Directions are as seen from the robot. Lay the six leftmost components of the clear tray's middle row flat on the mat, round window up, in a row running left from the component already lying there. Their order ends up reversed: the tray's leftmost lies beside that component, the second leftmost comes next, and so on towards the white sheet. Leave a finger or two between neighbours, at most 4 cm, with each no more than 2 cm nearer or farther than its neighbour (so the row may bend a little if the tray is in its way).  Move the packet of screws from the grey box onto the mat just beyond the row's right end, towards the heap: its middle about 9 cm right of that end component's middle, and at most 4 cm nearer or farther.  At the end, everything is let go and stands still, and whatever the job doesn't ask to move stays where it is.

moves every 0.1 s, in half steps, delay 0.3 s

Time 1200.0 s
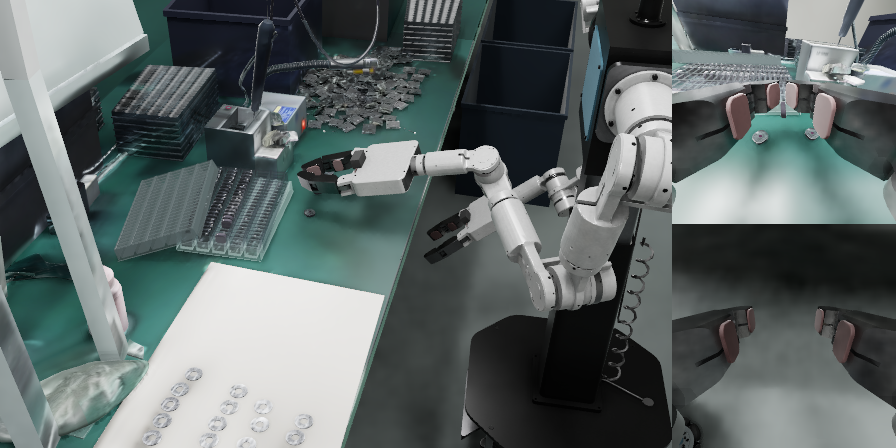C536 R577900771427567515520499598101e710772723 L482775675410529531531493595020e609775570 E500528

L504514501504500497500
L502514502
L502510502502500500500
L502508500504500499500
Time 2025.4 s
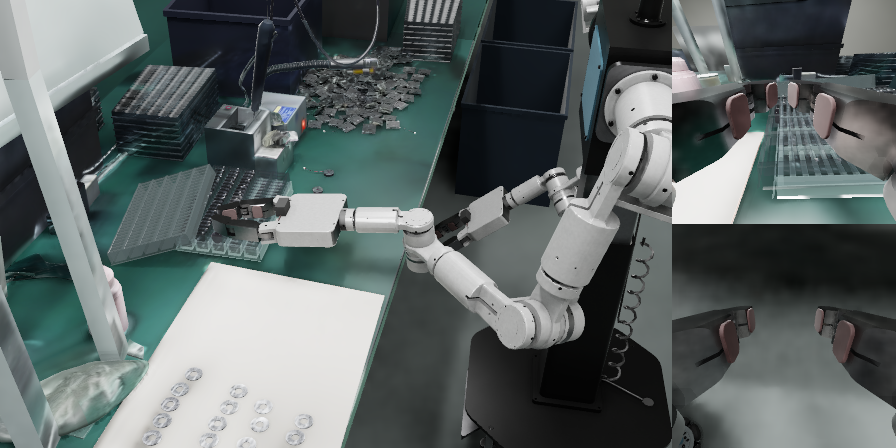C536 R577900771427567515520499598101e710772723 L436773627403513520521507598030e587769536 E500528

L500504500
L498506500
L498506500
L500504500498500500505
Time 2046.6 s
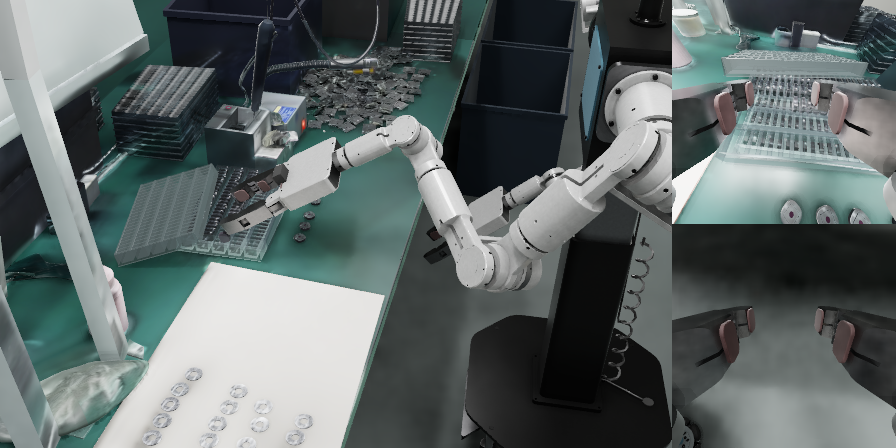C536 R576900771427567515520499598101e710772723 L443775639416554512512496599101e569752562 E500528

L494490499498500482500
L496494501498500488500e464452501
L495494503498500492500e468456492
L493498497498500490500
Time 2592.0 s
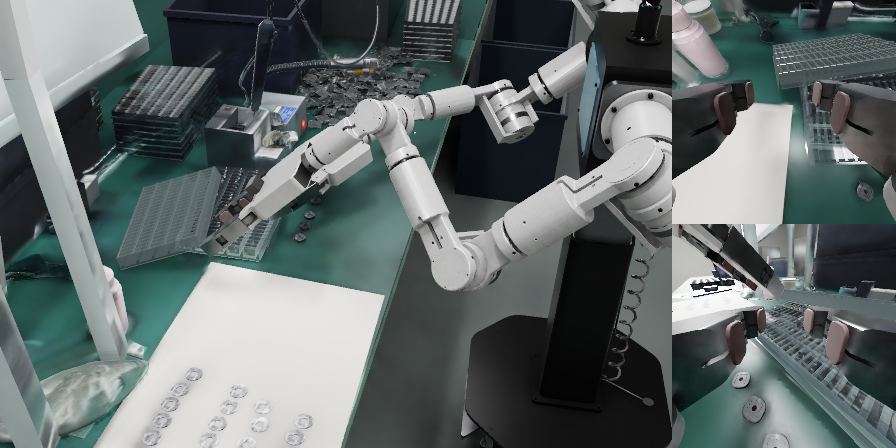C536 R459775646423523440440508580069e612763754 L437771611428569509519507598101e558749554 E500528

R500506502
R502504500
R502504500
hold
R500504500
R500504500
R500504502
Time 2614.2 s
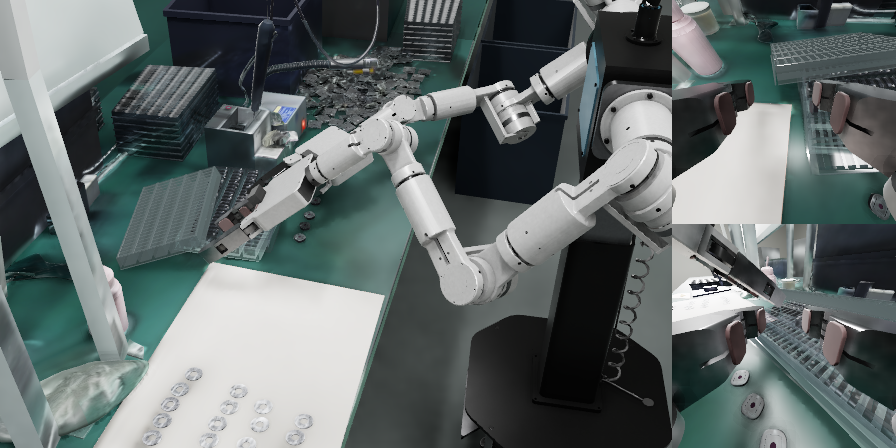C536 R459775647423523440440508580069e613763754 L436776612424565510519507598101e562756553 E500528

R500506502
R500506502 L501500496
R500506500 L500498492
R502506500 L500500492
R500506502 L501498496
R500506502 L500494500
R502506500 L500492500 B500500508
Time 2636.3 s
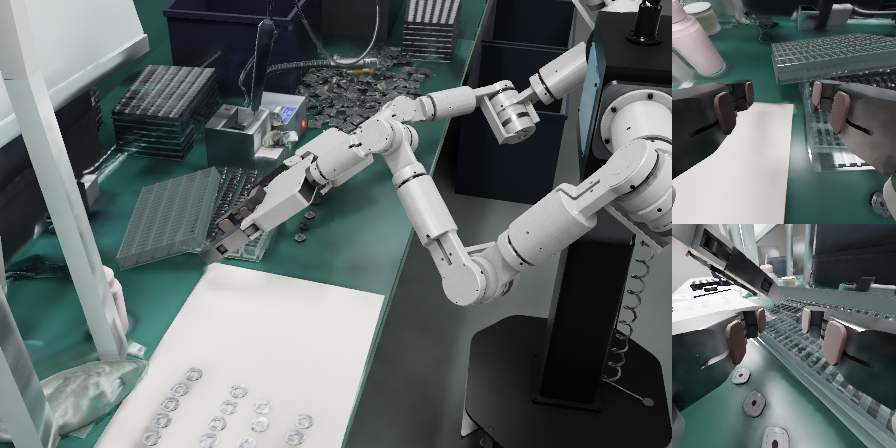C536 R459776647423523440441510580069e613763754 L436776611424564510519507598101e564757554 E500528

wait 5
L498502500
L498502498
L498502498
L496502501
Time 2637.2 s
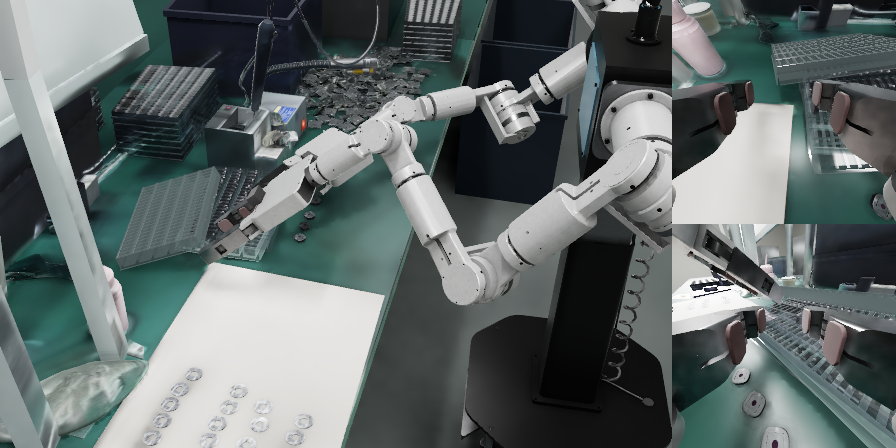C536 R459776647423523440441510580069e613763754 L436776611424564510519507598101e564757554 E500528

hold
hold
hold
hold
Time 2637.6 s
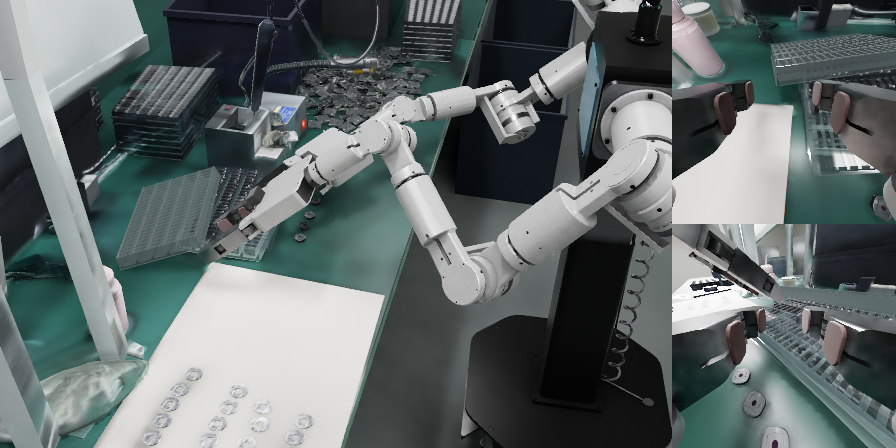C536 R459776647423523440441510580069e613763754 L436776612424564510519507598101e564757554 E500528

L502502500
L504504499
hold
hold
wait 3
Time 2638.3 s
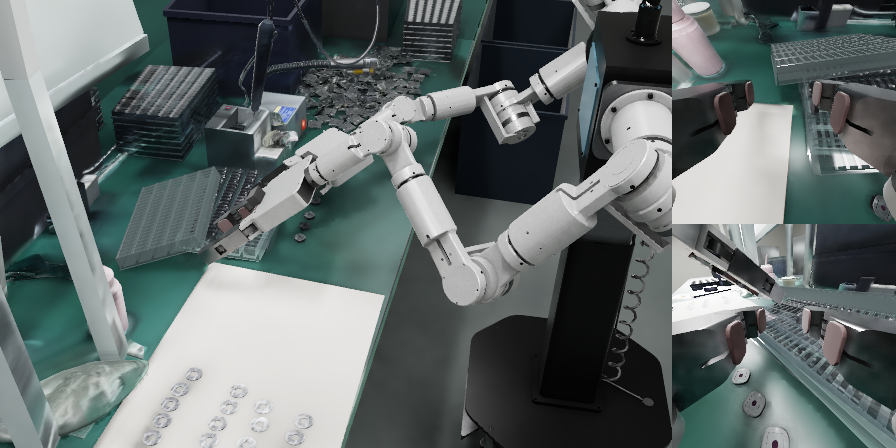C536 R459776647423523440441510580069e613763754 L436776612424564510519507598101e564757554 E500528

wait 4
L498496500
L496494501
L496494501
L496494501
L494492501
L494492499
L494494499
L494494501
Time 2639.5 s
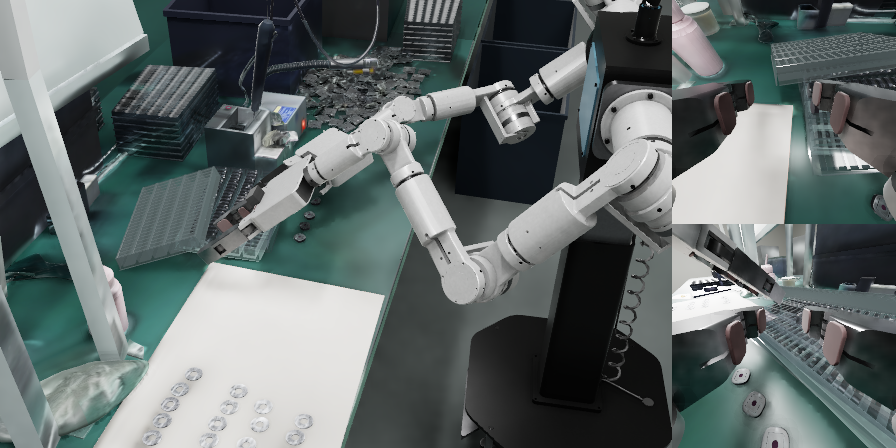C536 R459776647423523440441510580069e613763754 L435776612425565510520507598101e563756554 E500528

L502490500
L507488496
L506490499
L504496499
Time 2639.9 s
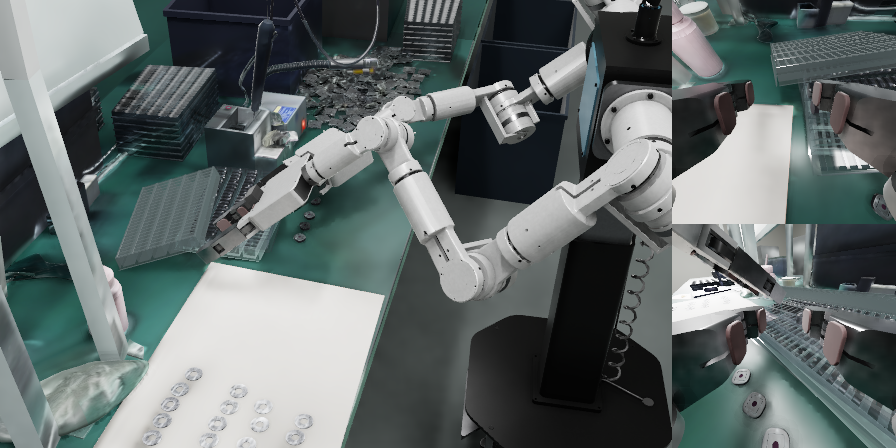C536 R459776646423523440441510580069e613763754 L435776611425566510520508598101e562755554 E500528

L504498499
L504498499
L504498499
L504496499
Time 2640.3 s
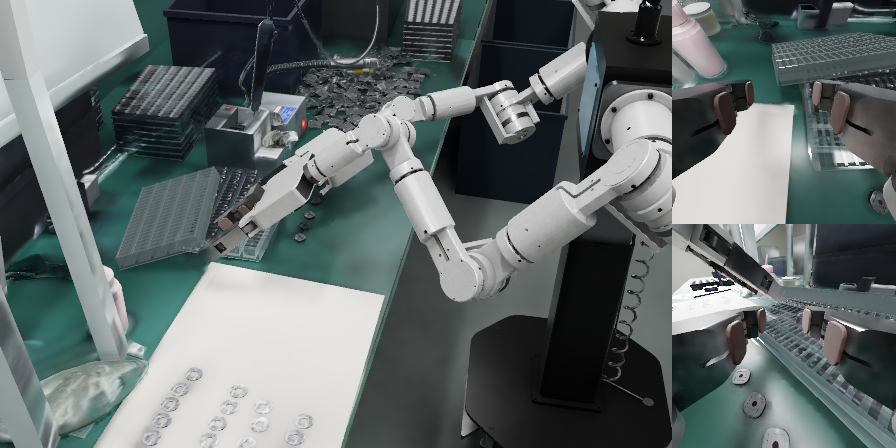C536 R459776646423523440441510580069e613763754 L436774611425565510519507598101e562755554 E500528

L504496499
hold
L502502500
L502504500
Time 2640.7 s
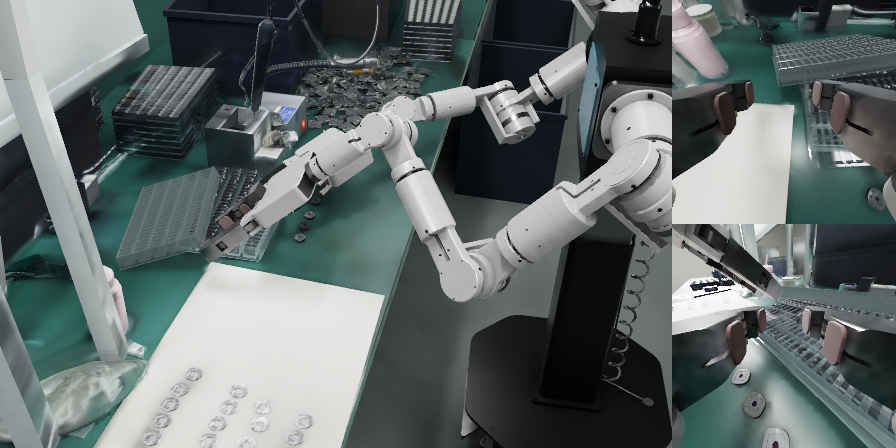C536 R459776646423523440441510580069e613763754 L437773611425565510519507598101e563755554 E500528

L502506500
hold
hold
hold
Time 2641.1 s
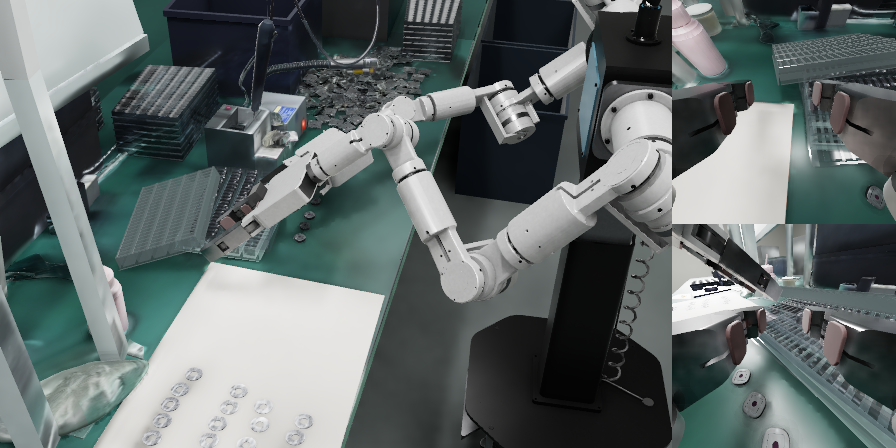C536 R459776646423523440441510580069e613763754 L438774610425565510519507598101e563756554 E500528

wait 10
L500502500
L500504502
L500506502
L500506500
L500506500
L500506500
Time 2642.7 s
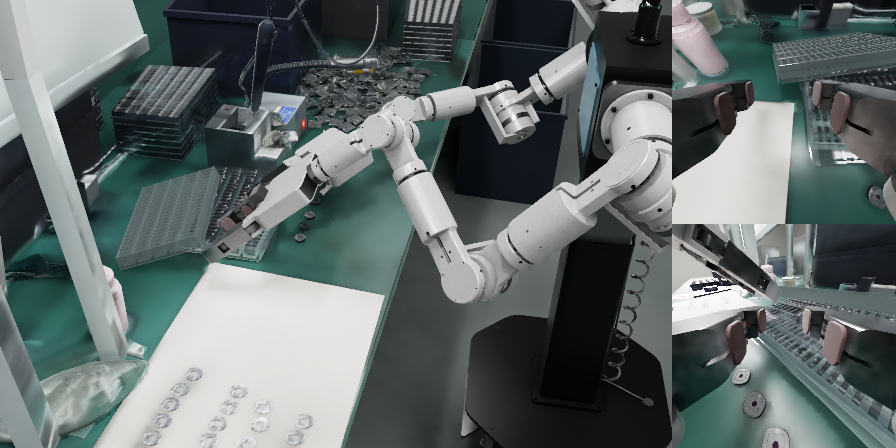C536 R459776646423523440441510580069e613763754 L438774610425565510519507598101e563756554 E500528

L500506500
L500506500
L500506500
L498504500
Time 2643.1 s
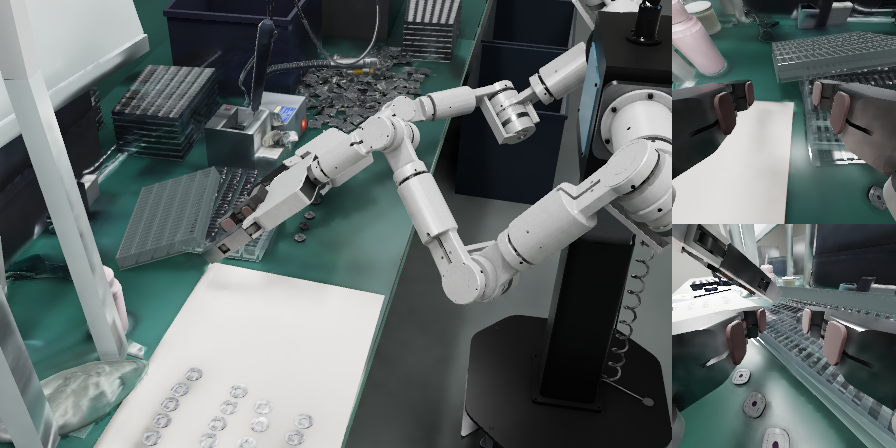C536 R459776646423523440441510580069e613763754 L438775611425565510519507598101e564757554 E500528

L498506500
L500504500
hold
hold
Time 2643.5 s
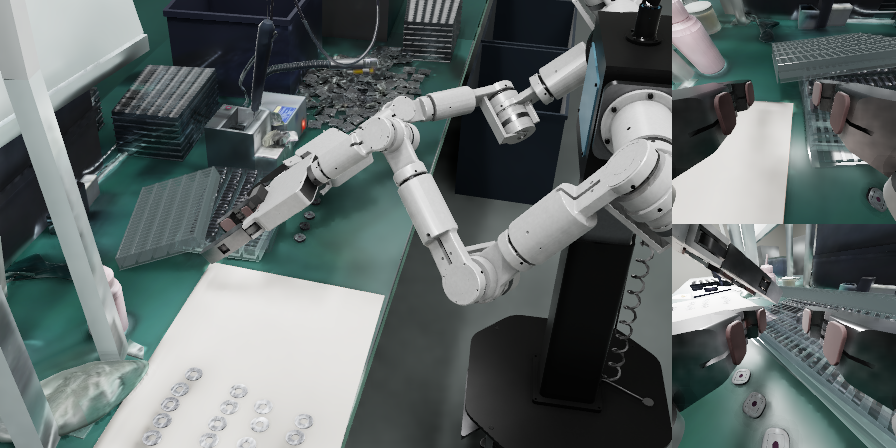C536 R459776646423523440441510580069e613763754 L437775611425565510519506598101e564757554 E500528

hold
L498504498
L498506498
L500504498
L498504500
L498504500
hold
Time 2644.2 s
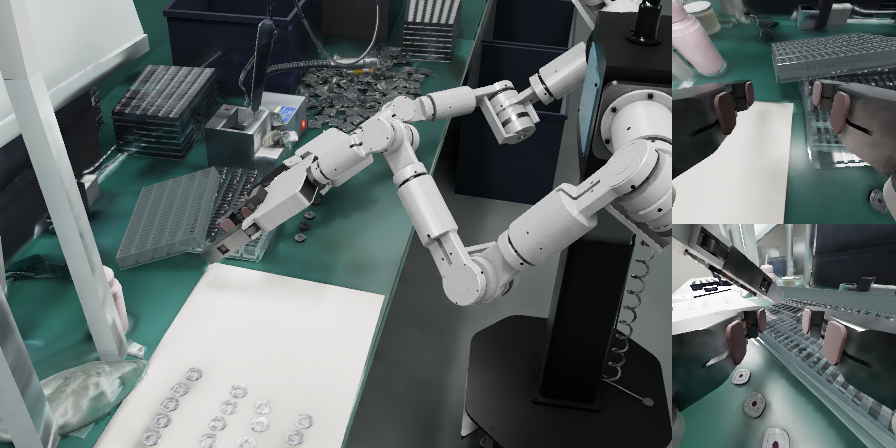C536 R459776646423523440441510580069e613763754 L437775611424565510519506598101e564757554 E500528

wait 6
L498500502
hold
L498502502
hold
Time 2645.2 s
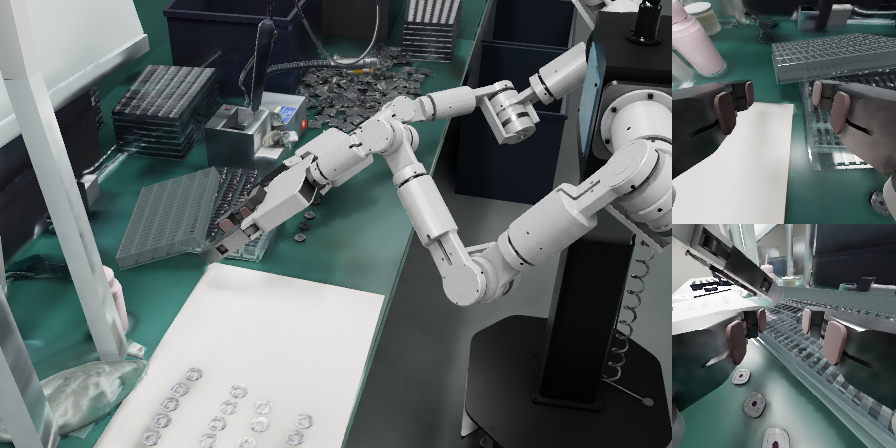C536 R459776646423523440441510580069e613763754 L436776611424564510519507598101e564757554 E500528

hold
hold
hold
hold
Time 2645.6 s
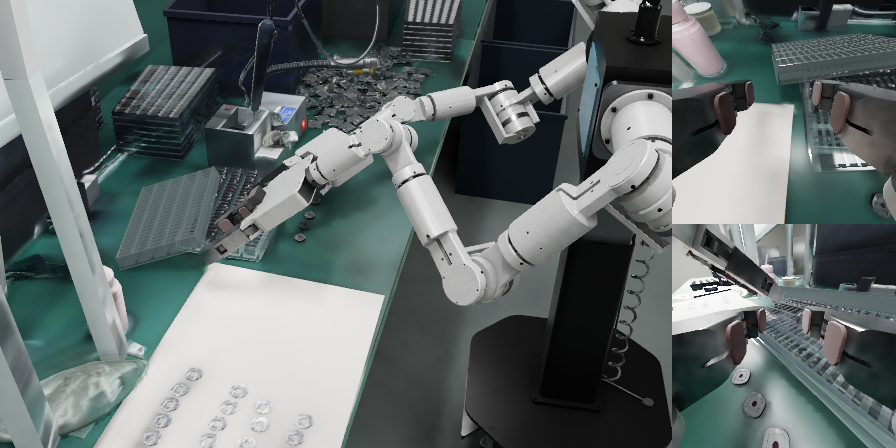C536 R459776646423523440441510580069e613763754 L436776611424564510519507598101e564757554 E500528

L498502500
L498502498
hold
L500502500
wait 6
L498504500
L498504498
hold
L498502500
hold
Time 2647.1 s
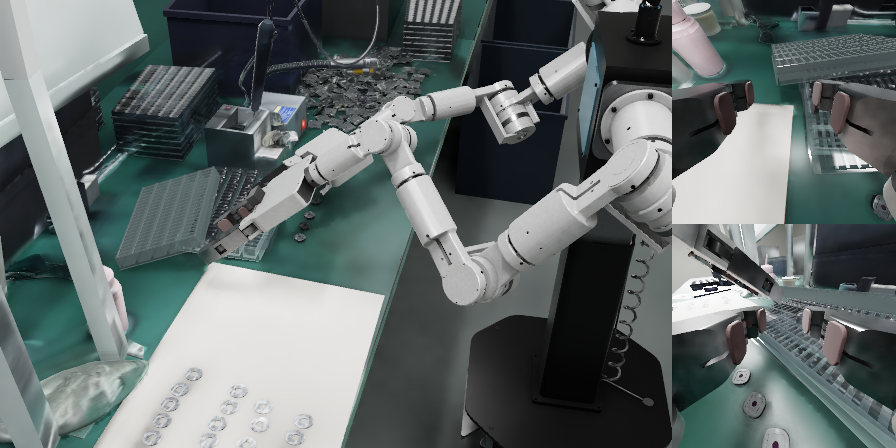C536 R459776646423523440441510580069e613763754 L436776611424564510519507598101e564757554 E500528

hold
hold
hold
hold
L500502498
hold
L498502500
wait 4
L502502500
L504502497
L504500499
hold
hold
hold
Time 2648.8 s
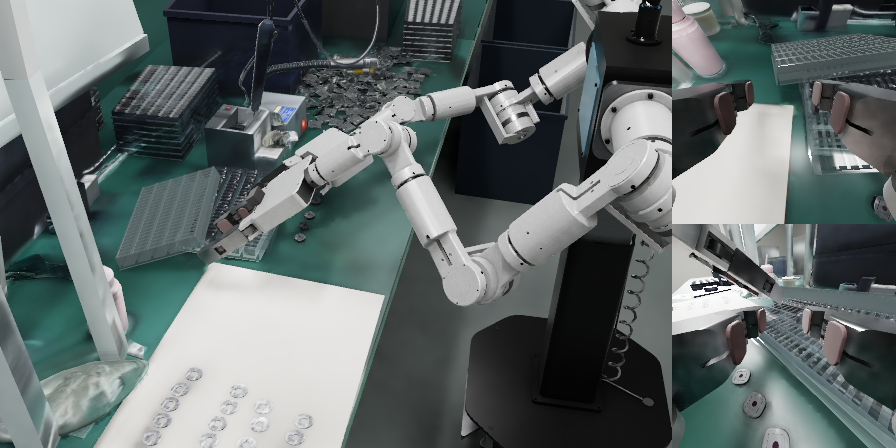C536 R459776646423523440441510580069e613763754 L436776611424564510519506598101e564757554 E500528

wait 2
L498500500
L496496503
L496494501
L496494501
L494494501
L494492501
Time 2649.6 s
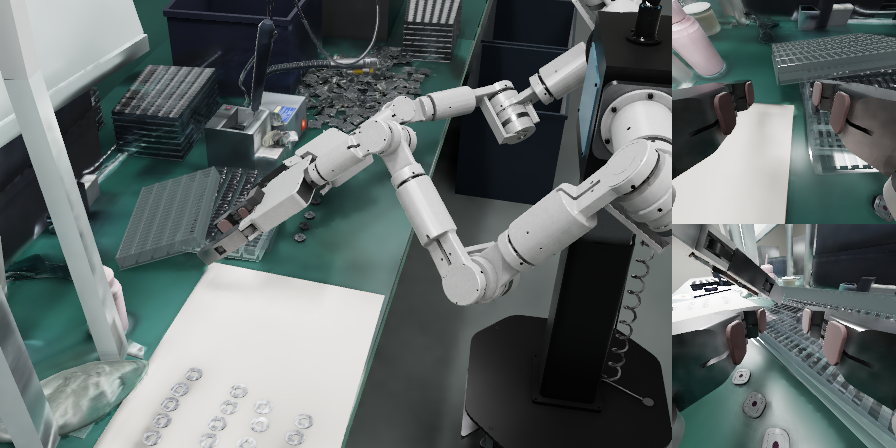C536 R459776646423523440441510580069e613763754 L436776611424564510519507598101e563756554 E500528

L494492501
L492492502
L496490503
L500488502
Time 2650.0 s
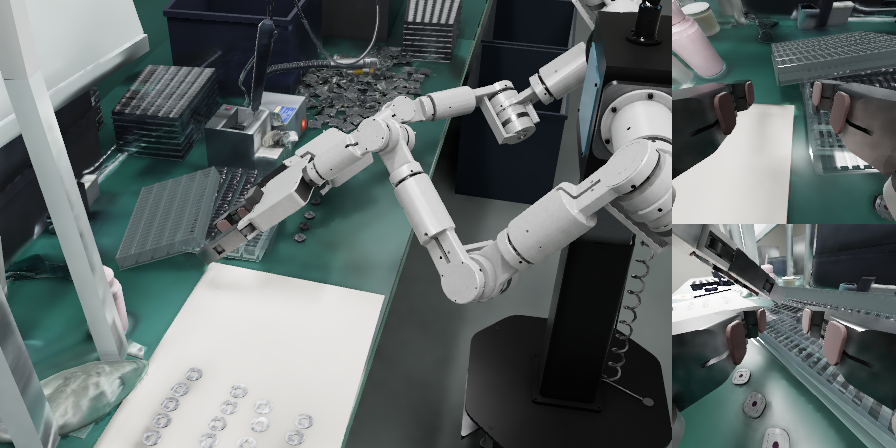C536 R459776646423523440441510580069e613763754 L435776611425565510520508598101e563755554 E500528

L504488501
L508488498
L504494499
hold
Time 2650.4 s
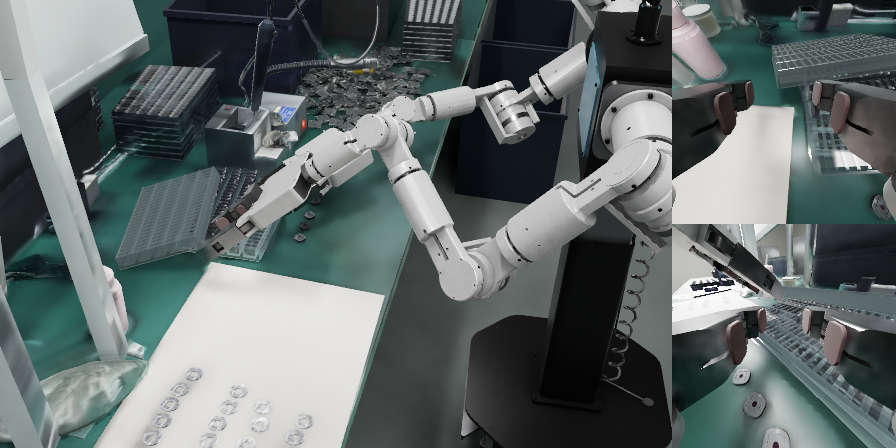C536 R459776646423523440441510580069e613763754 L435774611425566509519508598101e562754555 E500528

hold
hold
hold
R500498498
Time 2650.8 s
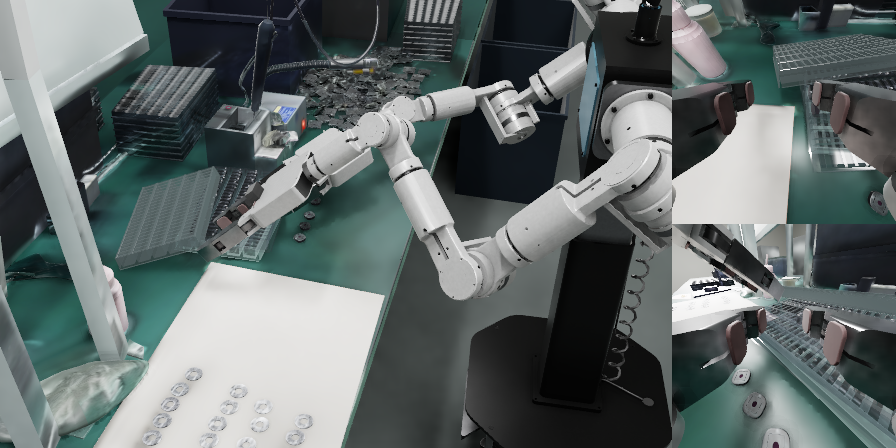C536 R459776646423523440441510580069e613763754 L436774611425565510519508598101e562754555 E500528

R499494496
R500490498
R498488498
R498488498
R498488500
R500488502
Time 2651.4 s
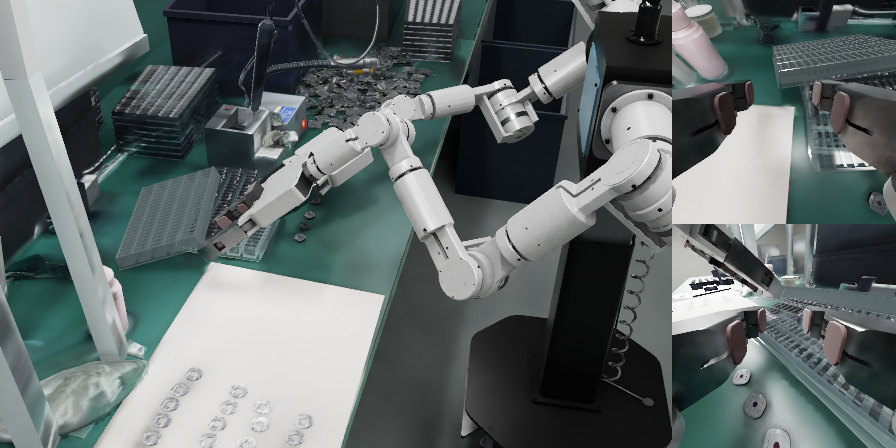C536 R459776646424524440441510580069e612763754 L436773611425565510519508598101e562754555 E500528

R502486502
R502492502
hold
hold
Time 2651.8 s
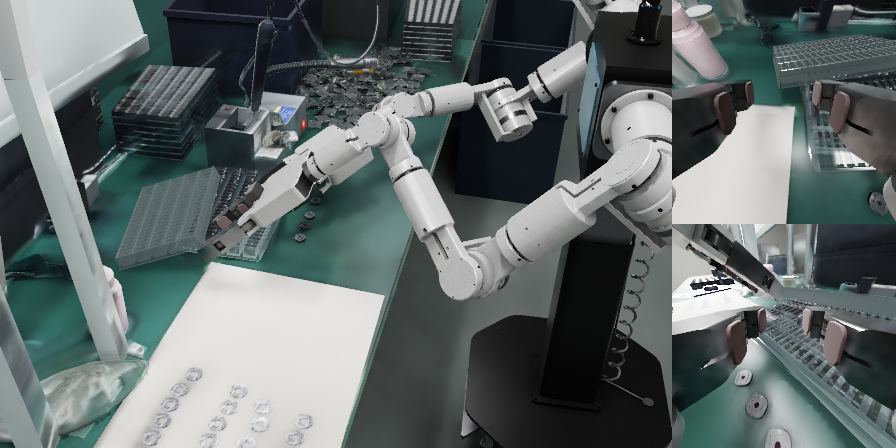C536 R460774646424525440441510580069e611762755 L436773611425565510519508598101e562754555 E500528

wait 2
L504500499498500500500
L508500498494500501500
L508500500
L507498503496500499500
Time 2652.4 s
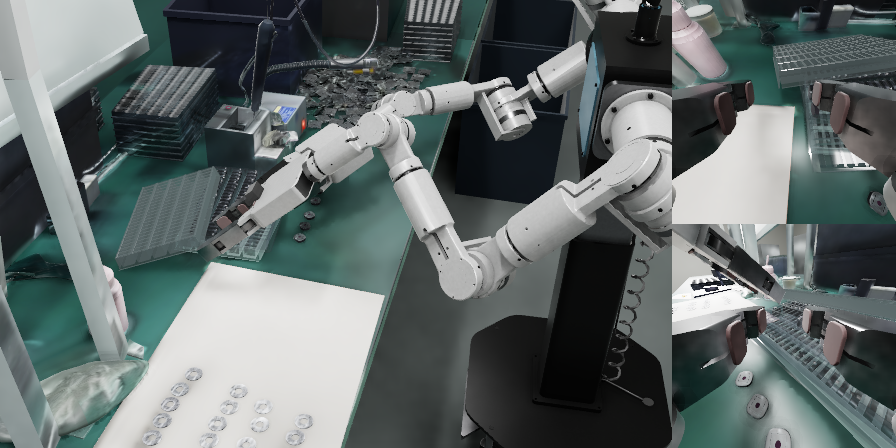C536 R460774646424525440441510580069e611762755 L436773610425566509519508598101e562754555 E500528

L504500501
L504498501496500501500
hold
L503498504490500500500
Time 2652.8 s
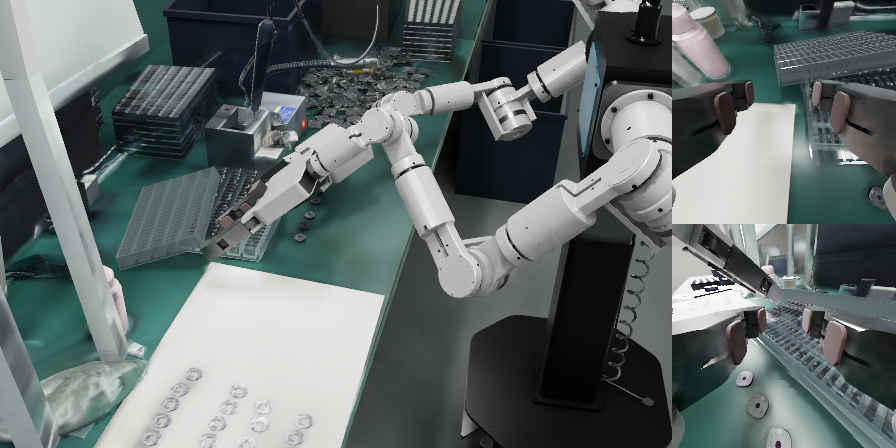C536 R460774646424525440441510580069e611762755 L437772611425565508519511598101e562753556 E500528

L503496504484500499500
L503494506484500499500
L503496504485500499500e480468512
L501498504489500498500e484476501
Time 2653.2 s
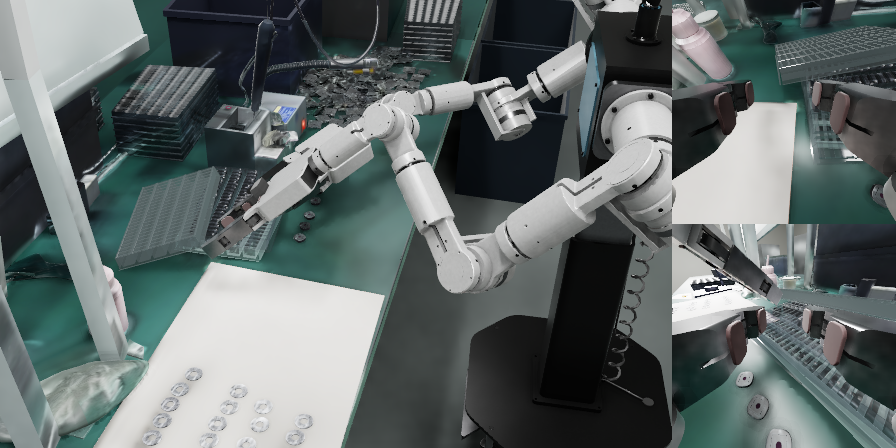C536 R460774646424525440440510580069e611762755 L438772611425566501518519596101e560750558 E500528

L497500505494500501500
L496502503
L498504500
hold
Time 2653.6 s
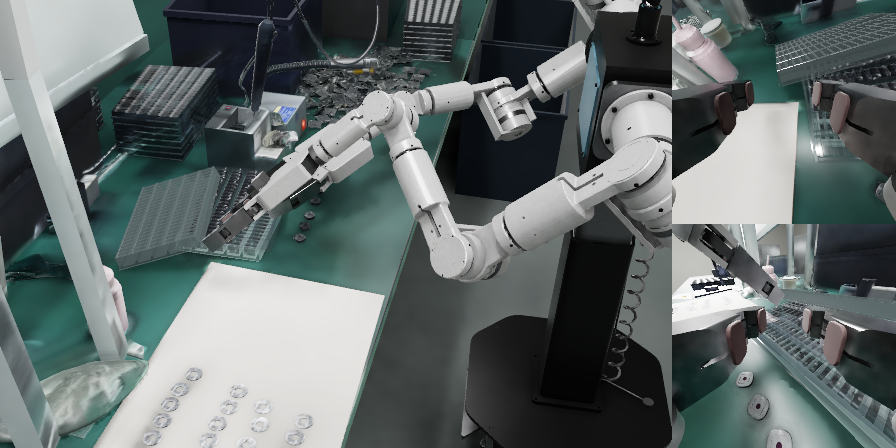C536 R460774646424525440440510580069e611762755 L438771611425566497518526595101e558747560 E500528

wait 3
L498502502
L499502504
L498502502
L496502503
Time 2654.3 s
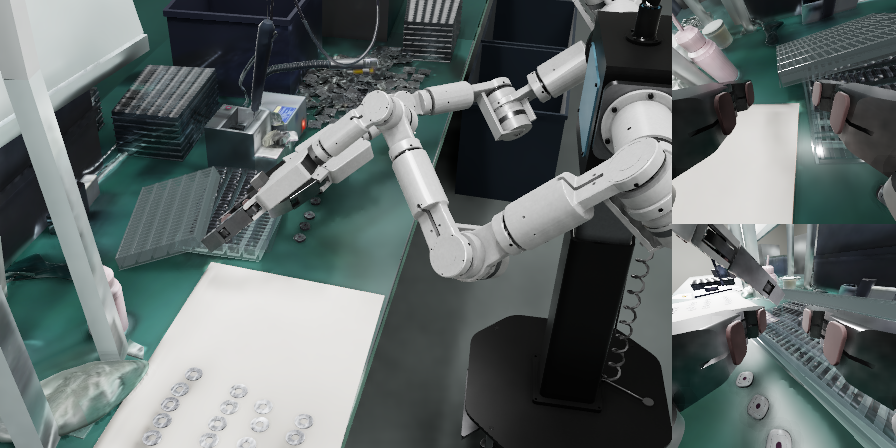C536 R460774646424525440440510580069e611762755 L438771611425566496518526595101e558746560 E500528

L496502503
L498502502e492490491
L498504500e490490490
hold
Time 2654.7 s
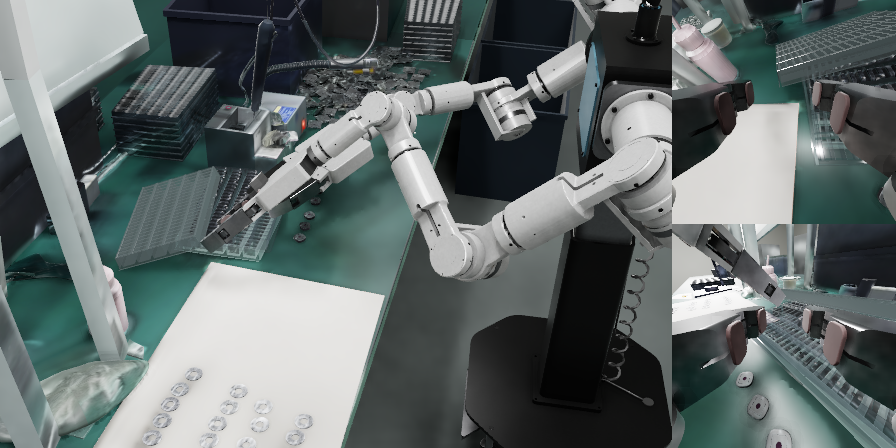C536 R460774646424525440440510580069e611762755 L438772612425566496518526595101e557746560 E500528

hold
hold
hold
L500502502
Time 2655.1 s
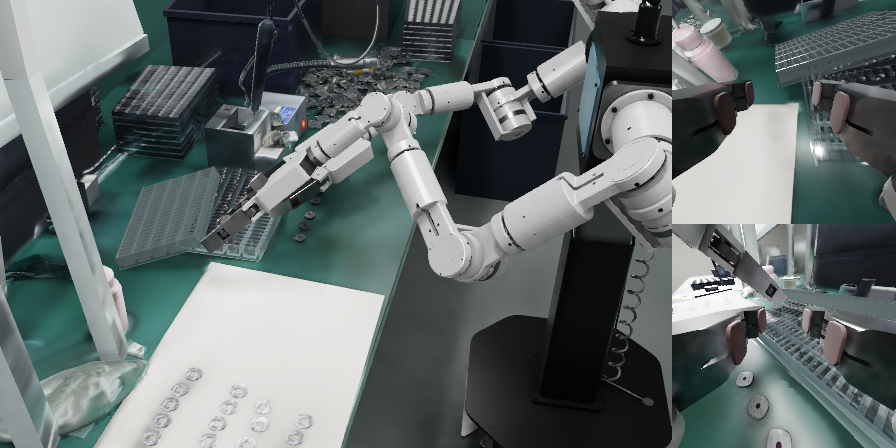C536 R460774646424525440440510580069e611762755 L437772612425566496518526595101e557745559 E500528

L500502502
L502504502
L502506502
L500506500
L500504500
L500504500
L500504502e495494493
L502504502e495494495
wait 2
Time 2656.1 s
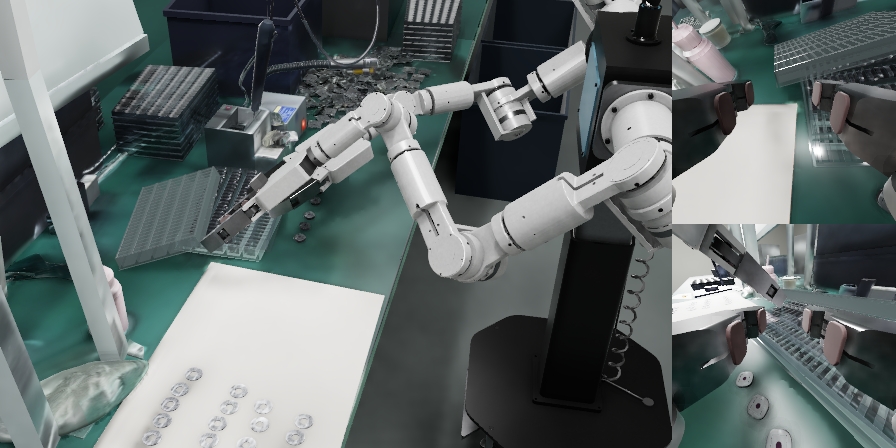C536 R460774646424525440440510580069e611762755 L437773613425566496517525595101e557745559 E500528

hold
L498502500
L498502498
L497504496
L496504501
L496504501
L498504500
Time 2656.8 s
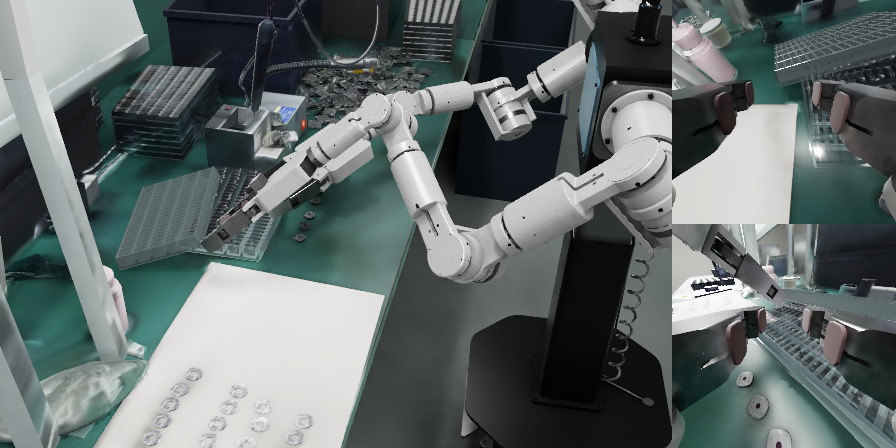C536 R460774646424525440440510580069e611762755 L437773612425566496518526595101e556745558 E500528

hold
hold
hold
hold
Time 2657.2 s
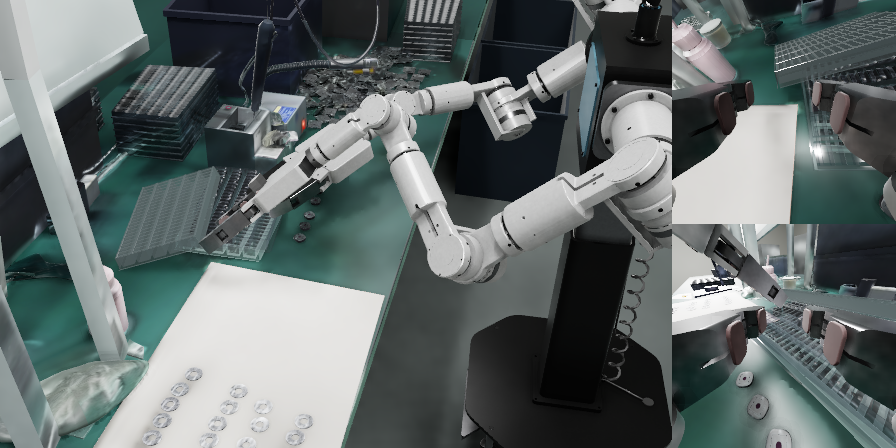C536 R460774646424525440440510580069e611762755 L437773613425566496518526595101e556745558 E500528

L498502500
hold
L498504500
L498504500
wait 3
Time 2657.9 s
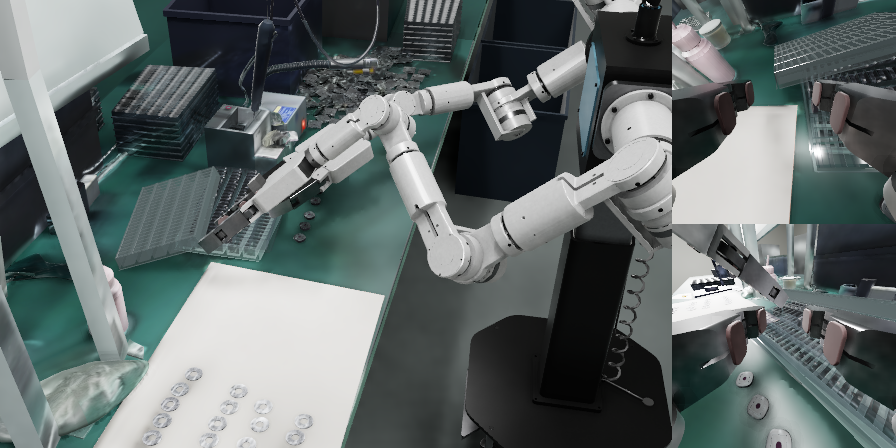C536 R460774646424525440440510580069e611762755 L436773613424565497518526595101e556745558 E500528

hold
L500500500
L502500502
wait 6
L502500500
L504498497
hold
hold
hold
hold
hold
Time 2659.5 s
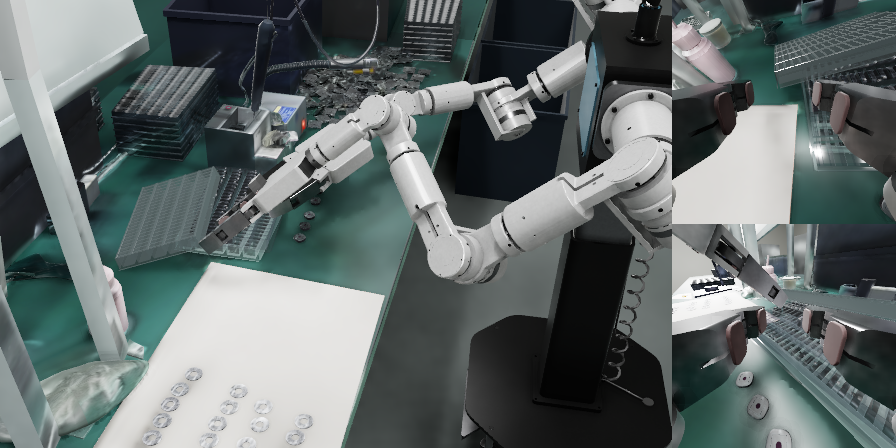C536 R460774646424525440440510580069e611762755 L436773613424565496518526595101e556745558 E500528

hold
L498502502
L498502502
L498502502
L496502501
L496504501
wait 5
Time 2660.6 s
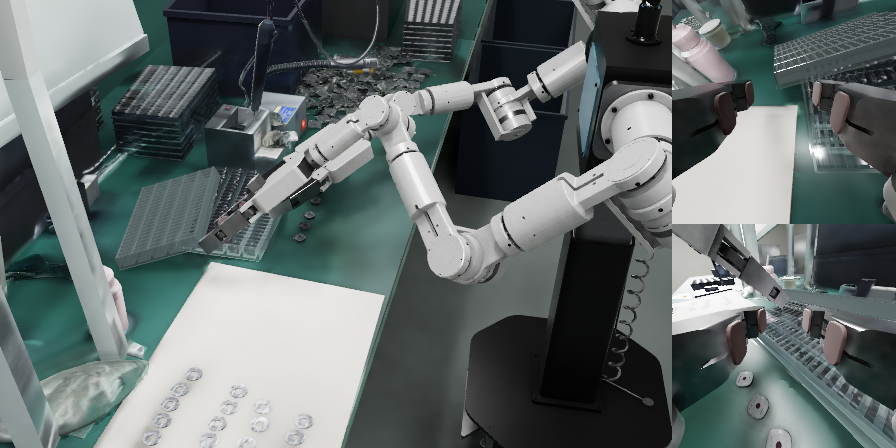C536 R460774646424525440441510580069e611762755 L436773613425566496518526595101e556745558 E500528

L500500500
L502500500
hold
L502500500
hold
hold
hold
hold
L502500500
hold
L502500500
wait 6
L498502500500500498500
hold
L498500498
L498502500500498498500
L496502501
hold
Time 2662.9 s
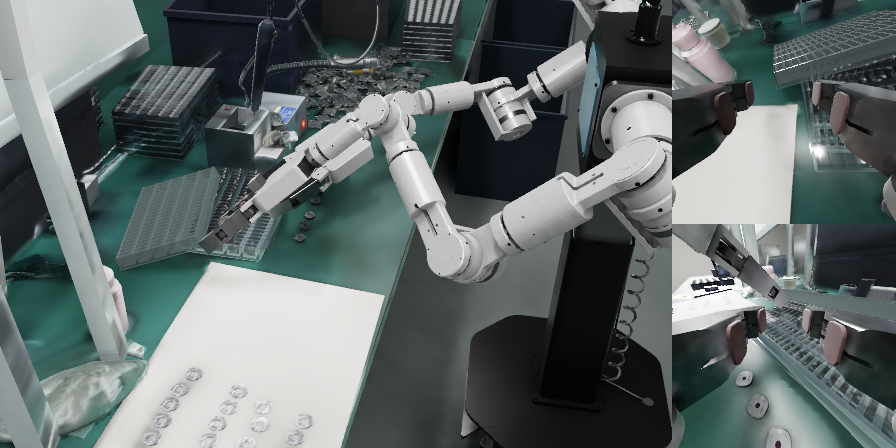C536 R460774646424525440441510580069e611762755 L436773613425566497518526595101e556744558 E500528

hold
hold
hold
hold
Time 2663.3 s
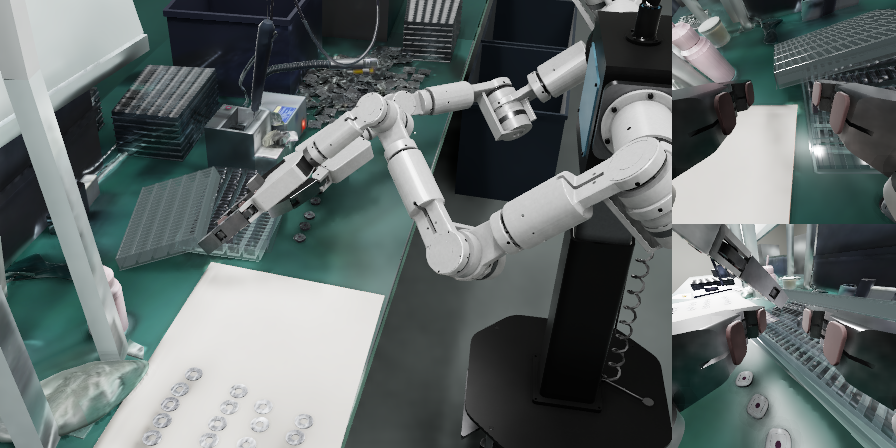C536 R460774646424525440441510580069e611762755 L436773613425566496518526595101e556744559 E500528

hold
L502502500
hold
hold
L502500500
L502500500
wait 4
L502502500500500498500
hold
L498500500
L498502500500500498500
L498502500
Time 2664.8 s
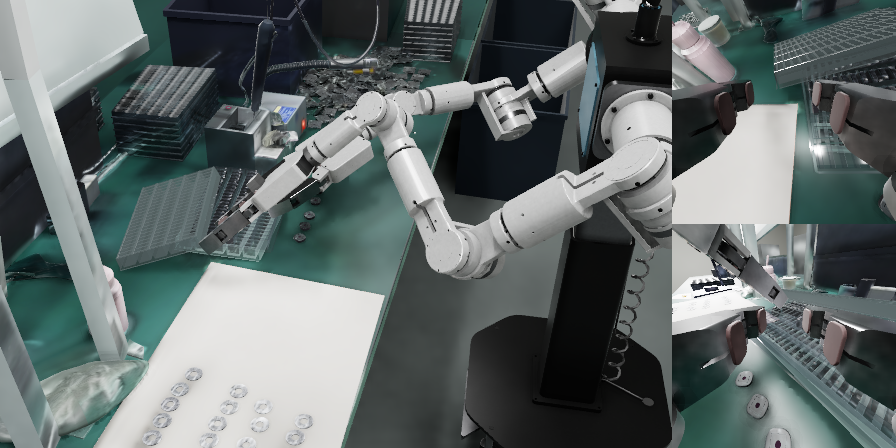C536 R460774646424525440441510580069e611762755 L436773613426567496518526595101e555743559 E500528

hold
Le493492497
Le493492497
hold
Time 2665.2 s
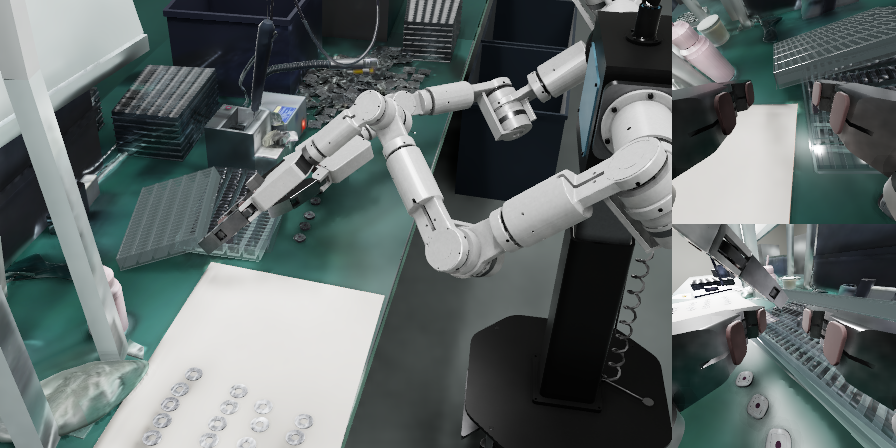C536 R460774646424525440441510580069e611762755 L436773613426568496518526595101e555742559 E500528

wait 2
L500500500
L500498500
hold
L502500500
hold
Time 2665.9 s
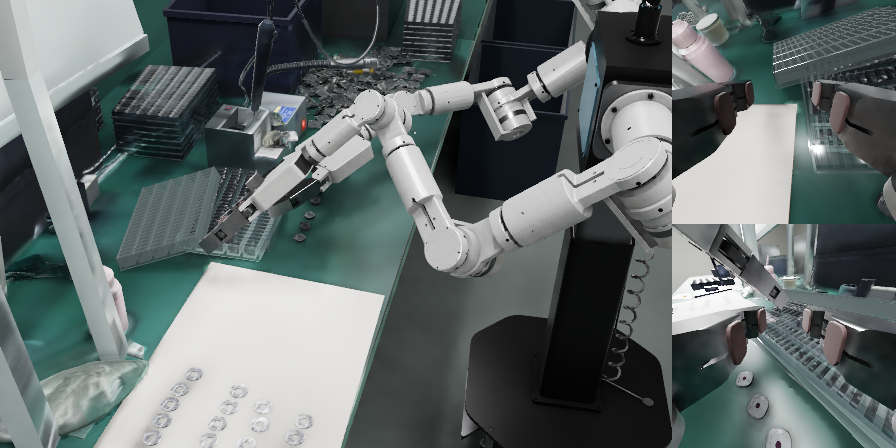C536 R460774646424525440441510580069e611762755 L436774613427568496518526595101e555742559 E500528

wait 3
L500500502
L498498502
L496496501
L496498501
L496498501
L496498501
L496498501
L496498503
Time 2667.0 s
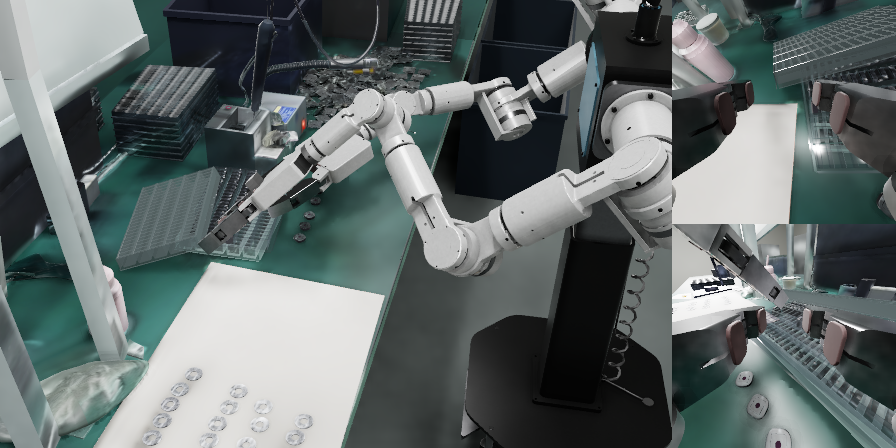C536 R460774646424525440441510580069e611762755 L436773613427568495518526595101e554741559 E500528

L498498500e493488495
L498498500e493488495
L496496501
L496494501
